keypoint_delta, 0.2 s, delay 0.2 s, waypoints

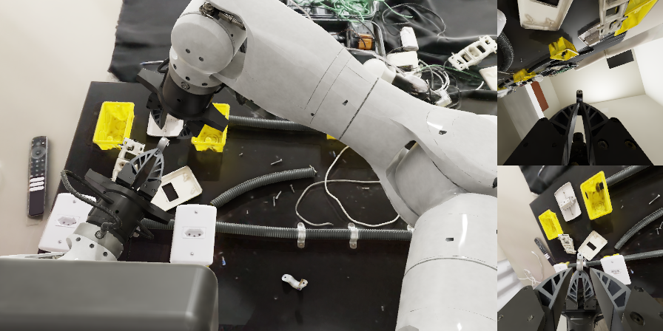R -130 600 415, -35 93 6, 85 35 -39, 29. L -159 645 395, 38 10 92, -86 -34 39, 12. Camera 819, 0 86 50, 100 0 0

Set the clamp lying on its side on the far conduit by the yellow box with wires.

R493513501505502498498499503 L500500500505502498494498503
